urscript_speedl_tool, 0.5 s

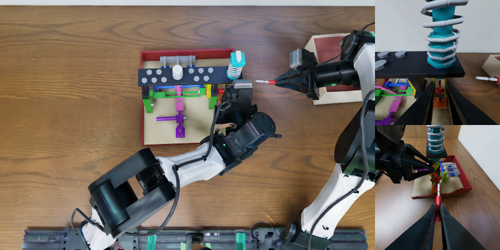R 243 733 369, -85 52 10, 9 -4 100, 9. L 117 741 354, -4 25 97, 100 0 4, 22. Camera 900, 0 95 32, 100 0 0

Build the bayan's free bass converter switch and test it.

speedl(in_tool([0.042, 0.019, 0.033, 0.13, 0.01, -0.11]), a=5) # right
rq_move(255) # right
speedl(in_tool([0.000, 0.000, 0.000, 0.00, 0.00, 0.00]), a=5) # left
rq_move(255) # left
